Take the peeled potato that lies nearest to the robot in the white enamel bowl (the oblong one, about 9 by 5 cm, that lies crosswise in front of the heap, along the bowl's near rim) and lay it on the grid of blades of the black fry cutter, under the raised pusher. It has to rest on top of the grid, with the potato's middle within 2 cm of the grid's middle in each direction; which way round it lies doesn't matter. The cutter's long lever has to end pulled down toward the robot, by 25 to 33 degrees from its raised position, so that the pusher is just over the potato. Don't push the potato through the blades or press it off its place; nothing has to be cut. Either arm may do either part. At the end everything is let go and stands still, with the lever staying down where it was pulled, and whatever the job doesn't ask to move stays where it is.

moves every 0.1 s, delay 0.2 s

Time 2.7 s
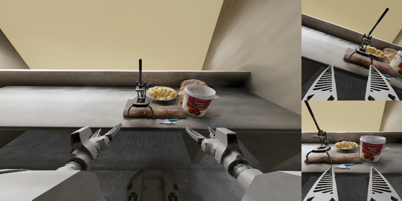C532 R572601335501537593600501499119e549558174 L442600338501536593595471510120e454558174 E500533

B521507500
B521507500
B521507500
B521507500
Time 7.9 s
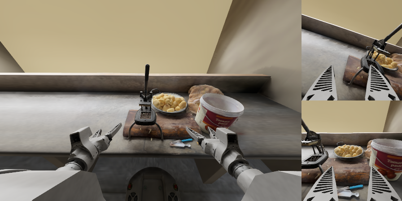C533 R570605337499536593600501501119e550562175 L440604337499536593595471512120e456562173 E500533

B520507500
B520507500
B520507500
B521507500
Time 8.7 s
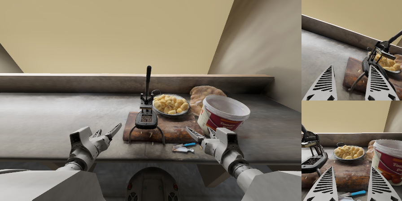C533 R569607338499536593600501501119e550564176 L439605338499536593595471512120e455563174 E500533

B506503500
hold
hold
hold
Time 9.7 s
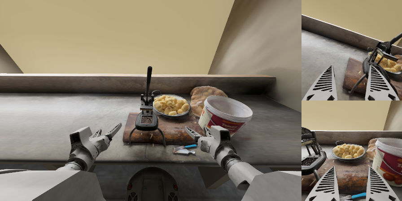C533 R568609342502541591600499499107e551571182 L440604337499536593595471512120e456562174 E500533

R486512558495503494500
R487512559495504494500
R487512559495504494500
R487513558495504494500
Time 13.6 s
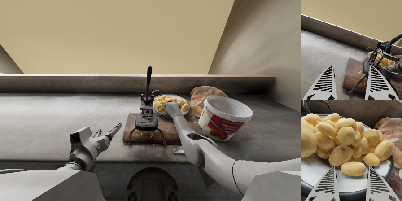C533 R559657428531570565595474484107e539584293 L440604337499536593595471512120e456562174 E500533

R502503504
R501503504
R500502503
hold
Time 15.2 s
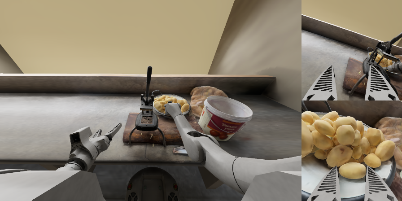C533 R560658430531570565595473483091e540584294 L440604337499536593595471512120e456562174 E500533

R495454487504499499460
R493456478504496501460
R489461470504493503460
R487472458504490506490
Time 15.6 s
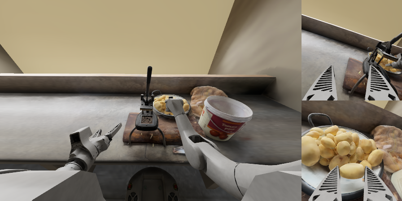C533 R559640428530566569595474483086e540588288 L440604337499536593595471512120e456562173 E500533

R484479451504488508490
R484484447504487507490e541528453
R482485447505486508490e552524455
R484486448505486507490
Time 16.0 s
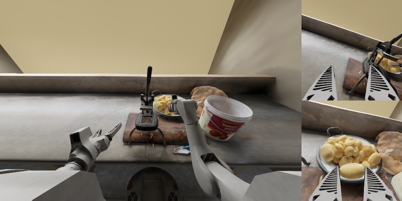C533 R551626412512562577599486497086e548597274 L440604337499536593595471512120e456562173 E500533

R481489450505487507490
R470493453506487507490
R466496455506488507490e540501441
R462501459506488507490e539495444
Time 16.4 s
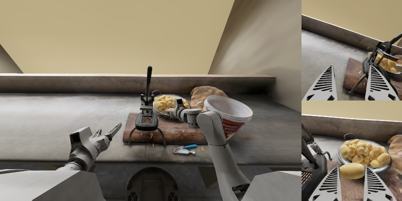C533 R541619393488555583599497516086e565604255 L440604337499536593595471512120e456562173 E500533

R464503464506489506490
R470505471504491505490
R479504480503493504490
R490503490502497502490
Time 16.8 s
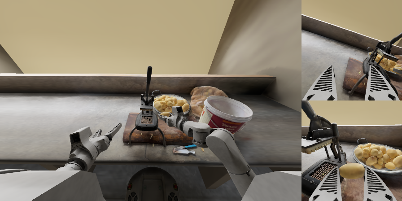C533 R526617379469545584594505533086e578603236 L440604337499536593595471512120e456562173 E500533

R498504495
R500503498
hold
hold
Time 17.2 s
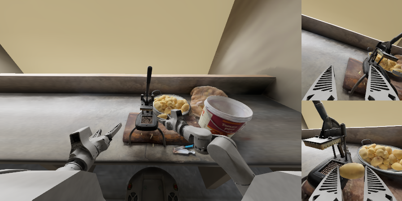C533 R521618375464542583593507537086e581601230 L440604337499536593595471512120e456562173 E500533

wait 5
R490500502
R480500505
R472498509
R468498511
R476497510
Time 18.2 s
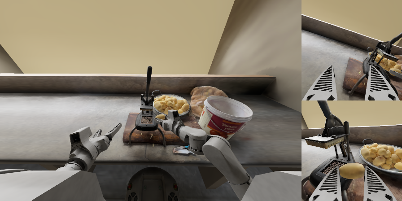C533 R516619375464543583593507537086e578602231 L440604337499536593595471512120e456562173 E500533

R476496510
R471498510
R475497509
R481500509
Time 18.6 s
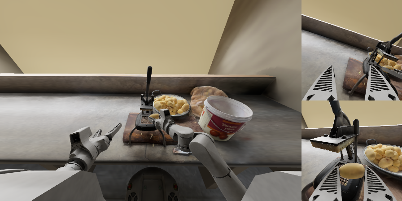C533 R504620378464543583593507537086e571604237 L440604337499536593595471512120e456562173 E500533

R483504507
R485503506
R488501506
R490500505
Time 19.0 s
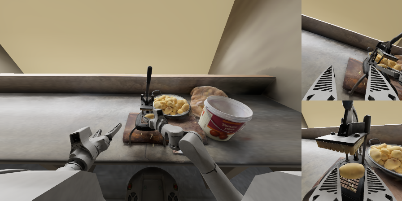C533 R495622380464543583593507537086e566605240 L440604337499536593595471512120e456562173 E500533

R494501504
R497502503
R498502503
R498503502
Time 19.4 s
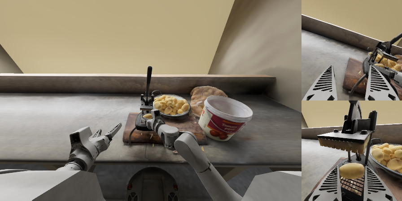C533 R492624381464543583593507537086e564605241 L440604337499536593595471512120e456562173 E500533

R498503502
R498503502
R498502501
hold
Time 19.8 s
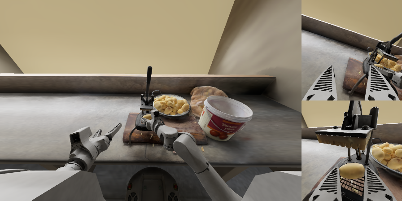C533 R492625381464543583593507536086e564605241 L440604337499536593595471512120e456562173 E500533

hold
hold
hold
R499500500500500499530 L503495502502503501461
R499500500500500500530 L506490504504507502461
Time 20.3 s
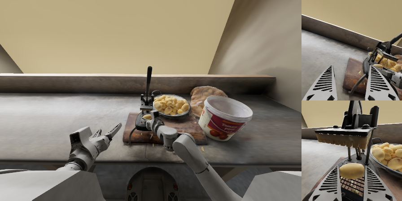C533 R491626381464542583593507536086e564605241 L440604337499536593595471512120e455562173 E500533

R499500500500500500526 L510482508506511503482e464501499
R500499501500500500505 L513477510508513504500e454502501
R505494491 L517472512510517506500
R509490482 L519468513512520506500
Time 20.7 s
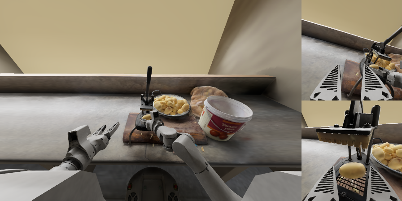C533 R491626381464542583593506537113e564605240 L442599339508530595597474500079e448562174 E500533

R515489471 L520465515513521506500
R518488464 L520464515513521506500
R524489462 L520464515513521507500
R528492464 L519464515513520507500e453518536
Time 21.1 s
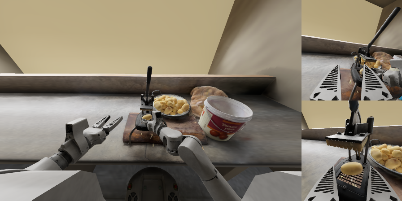C533 R495620374464541584593506537113e567604234 L449587343532517593594485470079e432567179 E500533

R532495467 L519463515513520507500e453517542
R534498469 L519464515512521507500
R534498471 L518463515513521507500
R533499471 L518463515513521507500
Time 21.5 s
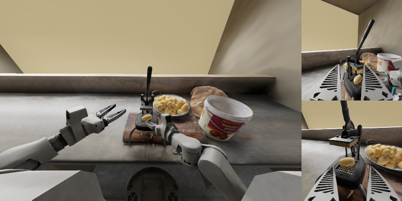C533 R508615362465542584593506536113e577600221 L457573349557507582582500443079e414573193 E500533

R525500476 L517463514513520507500
R517501480e509483475 L517463514514520507500
R508501489e503491486 L516466513514521507500
R503502495 L515468512514520507500
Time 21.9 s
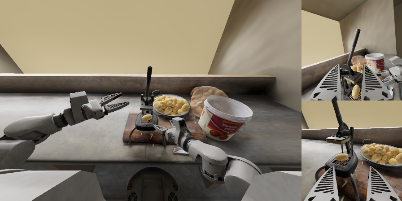C533 R520614353465542584593506537113e586592209 L464561353579501562561518423079e399577216 E500533

L514471511514520507500
L513473510514520507500e477468567
L518468514512514505500e480462558
L525466517509509505500
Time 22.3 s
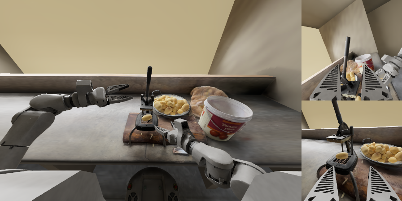C533 R521614351464542583593506537113e586590206 L472552357594500535533536412079e390573243 E500533

L537467518505505503500
L545466519503501501500
L543475514e500485526
L538484511e501488522
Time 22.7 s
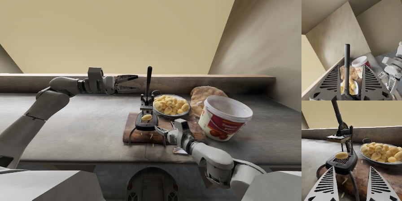C533 R521614351464543583593506537113e587590206 L486541363597502523520544413079e385563262 E500533

L527489507
L519492505
L510496504
L503497502
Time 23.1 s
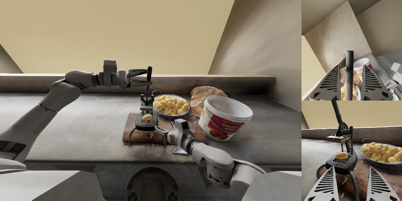C533 R521614351464542583593506537113e587590206 L500536367597502523520545413079e386559270 E500533

hold
hold
hold
L499500502500500500460
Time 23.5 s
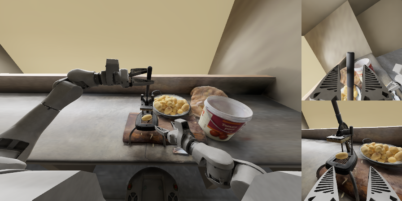C533 R521614351464542583593506537113e587590206 L501535367597502523520546413079e387559272 E500533

L499499502500500500460
L499500501500500500464
L500500500500500500487
L500501500500500500495
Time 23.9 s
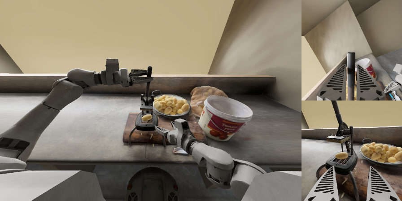C533 R521614351464542583593506537113e587590206 L501534368597501523520546413032e387559272 E500533

hold
L499505494503500500500
L499510488507500500500
L500516481510500499500
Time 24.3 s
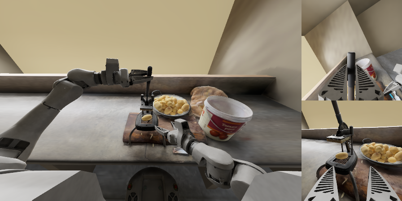C533 R521614351464542583593506537113e587590206 L501535368597501523520546414026e387560272 E500533

L500520477511500499500
L500525475512500499500
L499527474512501499500
L499529475512501499500
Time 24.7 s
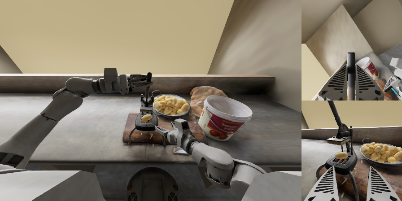C533 R521614351464542583593506537113e587590206 L501540360597498524521559422026e387565264 E500533

L499530476512500499500
L499531478511500499500
L499530480511500499500
L499527483509500500500
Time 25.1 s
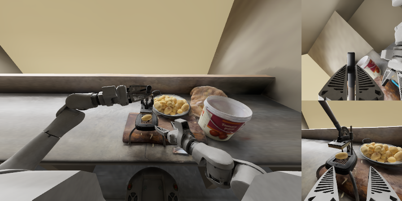C533 R521614351464542583593506537113e587590206 L501551351597493522521572434026e390573255 E500533

L499525486508500500500
L499520490506500500500
L499515493504500500500
L499509496
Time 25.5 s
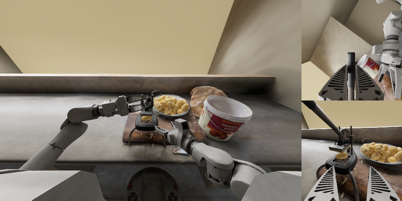C533 R521614351464542583593506537113e587590206 L500561345597489521521580444026e394579250 E500533

L499505499
L500503500
L500503500
L500503500
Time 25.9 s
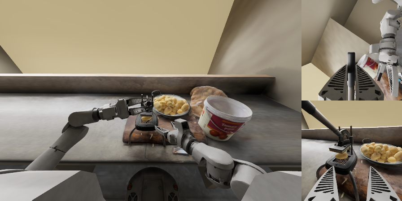C533 R521614351464542583593506537113e587590206 L500563343597488521521582446026e396581249 E500533

L500503500
L500503500
L500503500
L500503500500500500540
L499503500500500500540
L500500499500500500538
L500499499500500500520
L500500500500500500509
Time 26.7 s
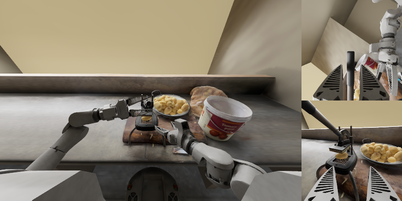C533 R521614351464542583593506537113e587590206 L500564343597489521521581446066e396581249 E500533

hold
hold
hold
hold
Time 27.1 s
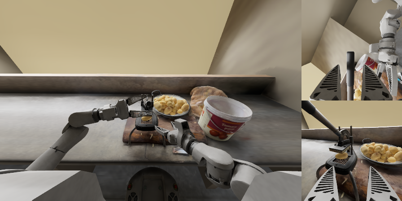C533 R521614351464542583593506537113e587590206 L500564343597489521521581446080e396581248 E500533

L490501498
L481502496
L469503493
L461505490
L461507490e481475495
L463507491e480471499
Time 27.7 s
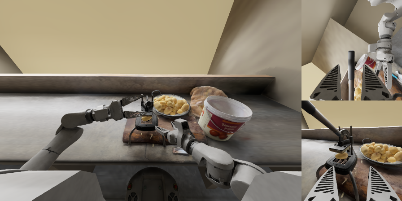C533 R521614351464542583593506537113e587590206 L491565342597488521522581446080e393578247 E500533

L472506493
L480505495
L489501497
L496500499e496493502
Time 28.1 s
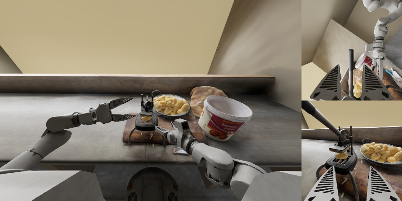C533 R521614351464542583593506537113e587590206 L478567339597489521521581446080e387570245 E500533

Le497494503
hold
hold
hold
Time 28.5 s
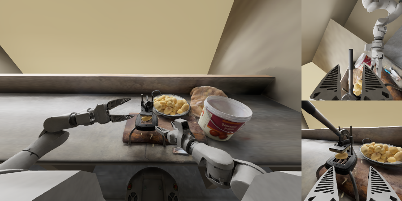C533 R521614351464542583593506537113e587590206 L476567338597489521521581446080e386568245 E500533

hold
hold
hold
hold
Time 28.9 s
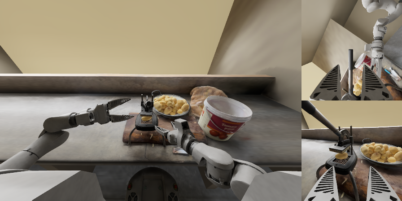C533 R521614351464542583593506537113e587590206 L476567338597489521521582446080e386567245 E500533

hold
hold
hold
hold
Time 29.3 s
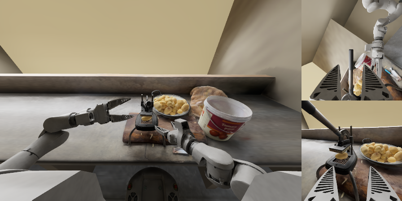C533 R521614351464542583593506537113e587590206 L476567338597489521521581446080e386567245 E500533

hold
hold
hold
hold
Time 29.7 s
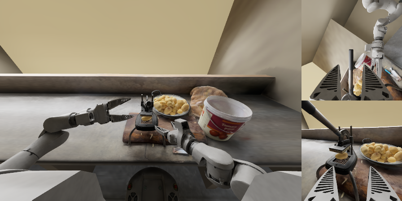C533 R521614351464542583593506537113e587590206 L476567338597489521521581446080e386567245 E500533

done
